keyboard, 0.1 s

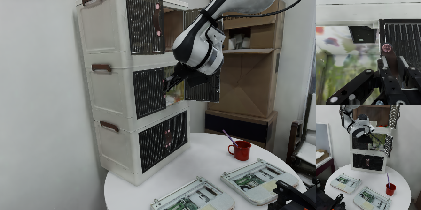R 29 165 884, -54 68 50, -68 0 -74, 20. Camera 580, -2 26 97, 100 6 0

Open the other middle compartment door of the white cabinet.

> d6 s11 k1 e3 x20
